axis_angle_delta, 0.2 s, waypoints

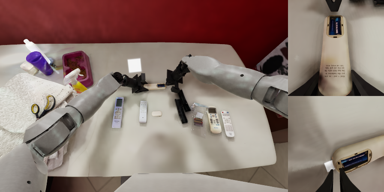R 619 -91 34, -1 36 -93, 9 93 35, 10. L 610 43 12, 7 -82 -57, -100 -5 -5, 44. Base. Head 0 64. Camera 161 58 811, 43 0 -90, 0 -100 0

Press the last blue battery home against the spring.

right position: -0.1 -0.2 3.6; rotation: 0.05 0.25 -0.97 4.6; gripper: 4.2
left rotation: 0.18 0.79 0.59 0.1; gripper: 0.0
base: 0.0 0.0 0.0
head: 0.0 0.1
